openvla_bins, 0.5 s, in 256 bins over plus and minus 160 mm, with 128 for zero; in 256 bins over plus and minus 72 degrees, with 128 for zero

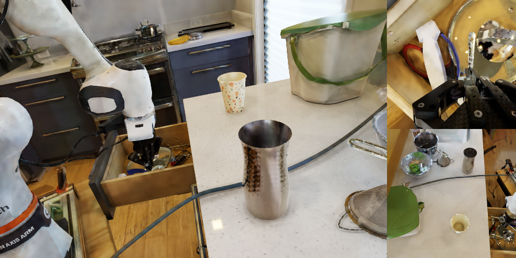R -144 119 793, 4 81 59, 57 -50 65, 7. Camera 373, -16 -85 -50

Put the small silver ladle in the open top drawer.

128 127 127 128 128 128 1
